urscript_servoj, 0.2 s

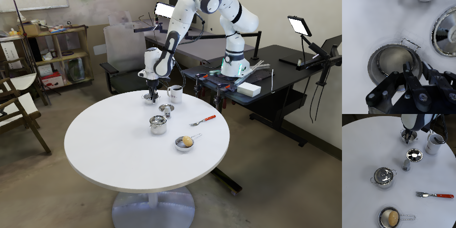R joints 2 49 -17 -117 41 162 -34, 517 -181 29, 0 -1 -100, 24 97 -1, 28. Camera 1220 1002 799, -49 -69 -54, -81 58 0
servoj([0.0435, 0.8604, -0.2975, -2.0445, 0.7120, 2.8227, -0.5915])
rq_move(173)

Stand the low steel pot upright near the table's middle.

servoj([0.0419, 0.8617, -0.2968, -2.0409, 0.7151, 2.8123, -0.5945])
rq_move(175)
